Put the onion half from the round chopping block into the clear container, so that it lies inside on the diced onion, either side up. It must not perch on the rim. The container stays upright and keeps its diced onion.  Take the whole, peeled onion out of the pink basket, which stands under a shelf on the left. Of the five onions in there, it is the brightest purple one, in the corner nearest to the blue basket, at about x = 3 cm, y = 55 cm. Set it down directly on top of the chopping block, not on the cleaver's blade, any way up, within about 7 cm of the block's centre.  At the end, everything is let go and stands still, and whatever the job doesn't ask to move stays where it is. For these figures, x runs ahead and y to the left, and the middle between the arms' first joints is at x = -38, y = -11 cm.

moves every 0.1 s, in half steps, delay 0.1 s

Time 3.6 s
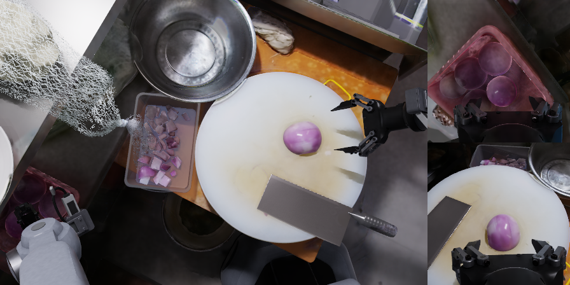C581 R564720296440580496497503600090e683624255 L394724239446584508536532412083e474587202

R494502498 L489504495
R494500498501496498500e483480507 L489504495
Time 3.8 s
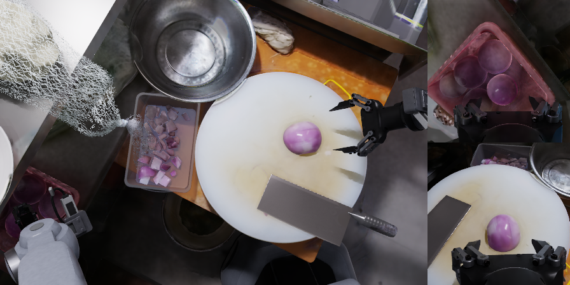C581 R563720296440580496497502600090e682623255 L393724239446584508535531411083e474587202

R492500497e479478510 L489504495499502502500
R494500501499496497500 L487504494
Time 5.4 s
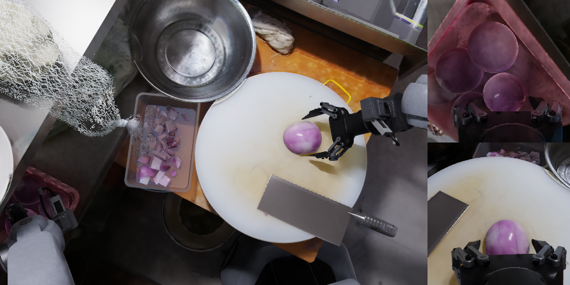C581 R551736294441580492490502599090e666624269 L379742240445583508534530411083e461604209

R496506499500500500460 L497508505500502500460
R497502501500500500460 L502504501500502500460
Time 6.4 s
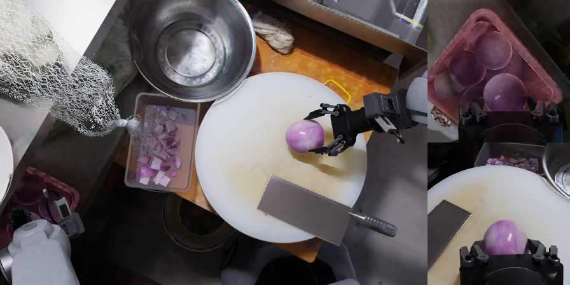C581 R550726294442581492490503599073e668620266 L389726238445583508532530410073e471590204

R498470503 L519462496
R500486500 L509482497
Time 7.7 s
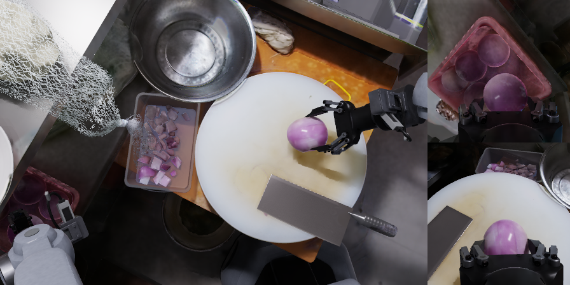C581 R549721294441580492490502600073e668618265 L393719237445583508532530410073e477584201

R435508496499504502490 L528500502500512500490
R433508498499504502490 L530500502500514500490
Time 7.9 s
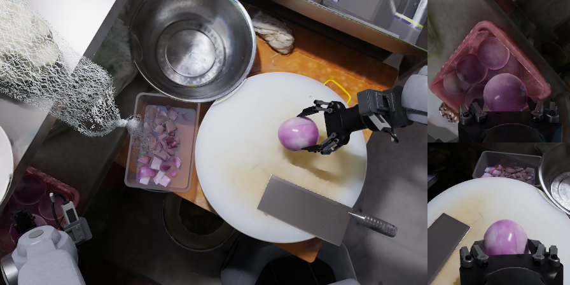C581 R543721294441580493492502600073e664618267 L395719238445583510529530409073e478584200

R432510499499504502490 L532502500499514497490
R431508498501504503490 L533500501501514498490
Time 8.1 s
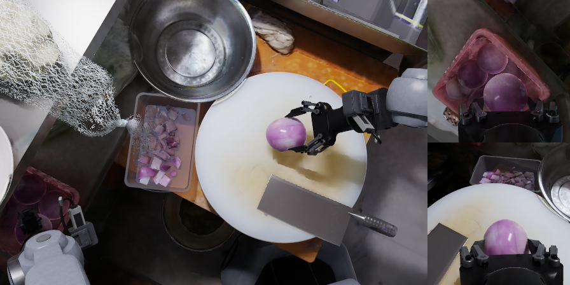C581 R536722294440580494494503600073e658618270 L398719238446583513524530408073e479582199

R431510498 L530500502500512500490
R432508496500504500490 L532502500498512499490
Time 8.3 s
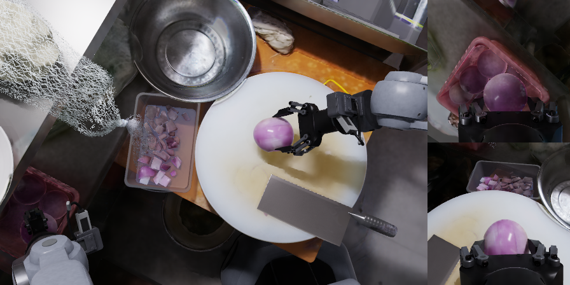C581 R527723294439579495496503600073e651619274 L402719238447583516519530407073e481581198

R431508501499506502490 L532500503500514500490
R431508498501504503490 L532500503500514500490
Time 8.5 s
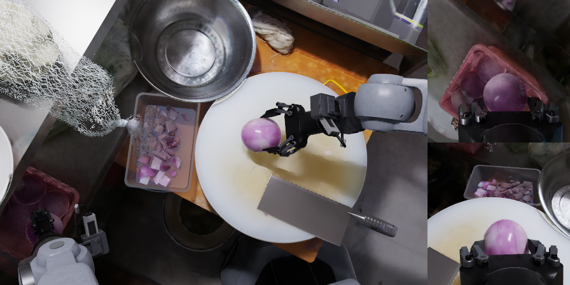C581 R520724294439579497498503600073e645620276 L405718239448583519513530406073e482580197

R431508498501504503490e434500518 L532502500500514500490
R429506497499504502490e432500514 L530500502500514500490
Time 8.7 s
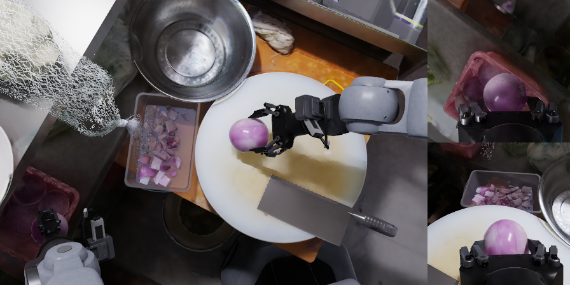C581 R515724294438578498499503600073e641620278 L407718239449583521510530405073e483579197

R431508501502504501490 L532500500498514499490
R431508501501504503490 L532500503501514498490
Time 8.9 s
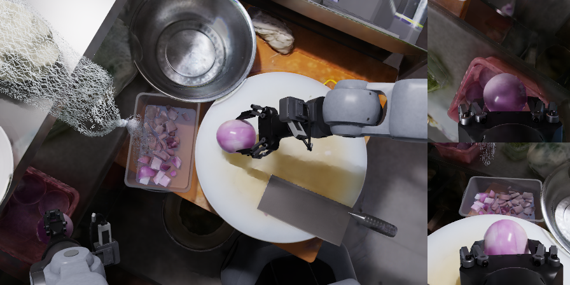C581 R506725294437578499502502600073e632621280 L411718239450583524503530405073e485578196

R431508498499504502490 L532500503501512498490e502492480
R428508501501506503490 L533500501500512500490
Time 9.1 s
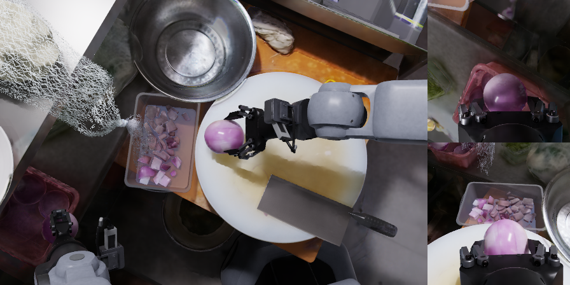C581 R499726293437578500503503600073e626622281 L414718239452583527499530405073e485577194

R428506501 L534500504500514500490
R431508498499504502490 L534502504500516500490
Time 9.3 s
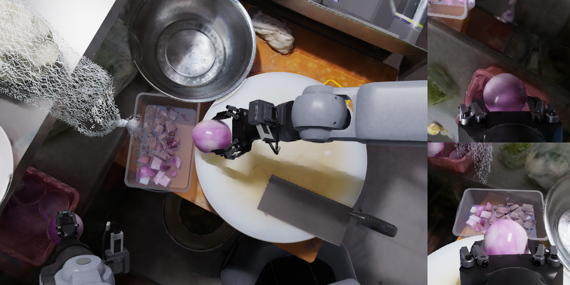C581 R491726293436577501504502600073e620624282 L417718239453583529494530405073e486576193

R428506501501506503490 L532500503500514500490
R430506500501504503490 L532500500498512499490e500494478
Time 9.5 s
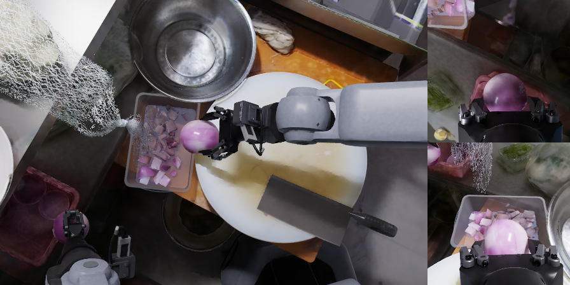C581 R486727293436577502506503600073e615625282 L420718240454583531490530405073e487576192

R430512500501504503490e448542505 L532500503501514498490e498494474
R430514503501506503490e449548506 L533500506501514498490
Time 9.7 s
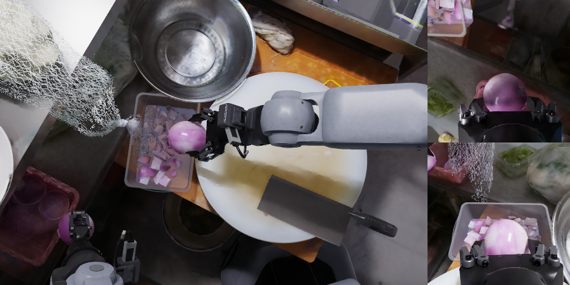C581 R479727293435576503508502600073e609628282 L423718240456583533485530406073e487575190

R438530498 L530502502500512500490
R444540500499504502490 L532500503500514500490
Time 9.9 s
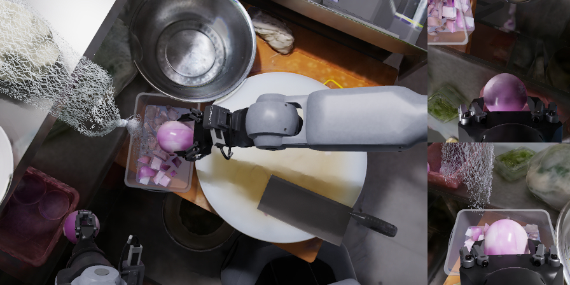C581 R471730293435576504509502600073e603634282 L427717240458583536480530407073e488575189

R461556504 L533500501500514500490e499494477
R473564503e475566505 L532500503501514498490e497496473
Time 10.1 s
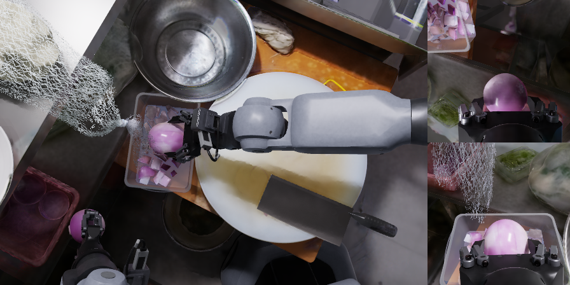C581 R467734293435575505511503599073e599637282 L429717240459583538476530408073e489574188

R489544502e495556507 L522500503501508498490
R491536499 L518500503500506500490
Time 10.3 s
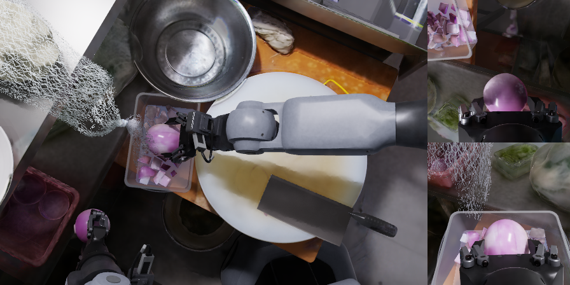C581 R465741293435576505511502599073e597644283 L432717240461583540472530409073e489574186

R490536500 L520500502500508500490
R496544499 L522500503501508498490e495498482
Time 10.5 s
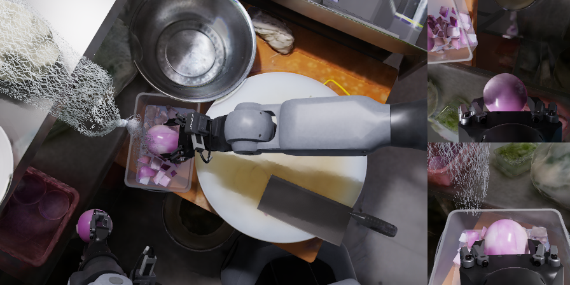C581 R464743293435575506511502599073e597646283 L433717240462583540470530410073e489573185

R498528496e502536504 L513500502e492500480
R496520499 L510502502500504500490
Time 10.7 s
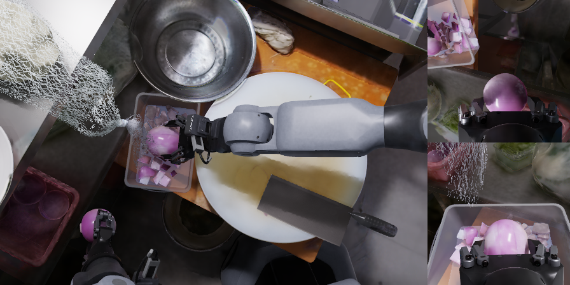C581 R464747293435576505511502599073e596650283 L435717240463583541468530410073e489573184

R494518501 L512502504
R497522501 L512500504500506500490
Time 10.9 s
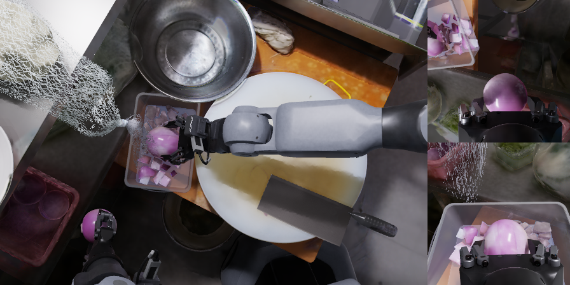C581 R464749294435575506511502599073e596653283 L436717240463583542467530411073e489573183

R496520495 L509500504
R495516497 L509500501e491500484
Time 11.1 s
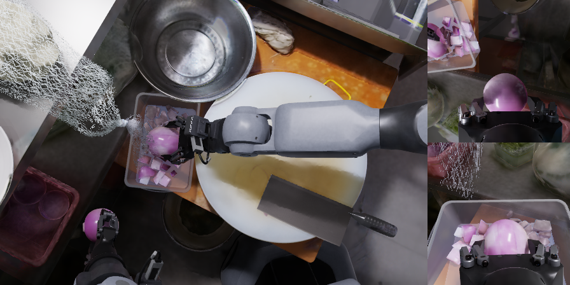C581 R464750293435576506511502599073e596654283 L436717241464583542465530411073e489573183

R497512498 L509502501501502498490e491502482
R497512498 L511500505501504498490
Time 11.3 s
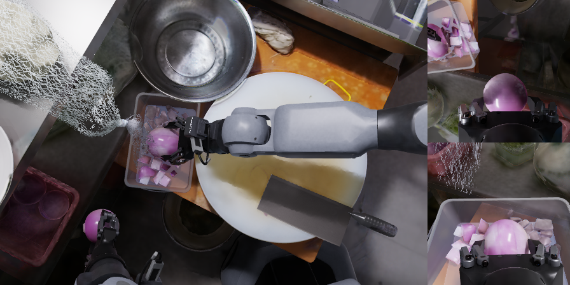C581 R463752293435576505511502599073e596656283 L437717240464583542465530411073e488573182

R497512498 L508500503
R498514496 L507500500500504500490
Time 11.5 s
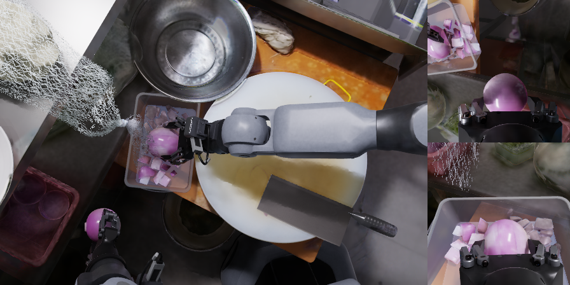C581 R463753294435575506511502599073e596658283 L437717241465583543464530412073e488573181

R498508496 L506502502
R498504496 L504502501
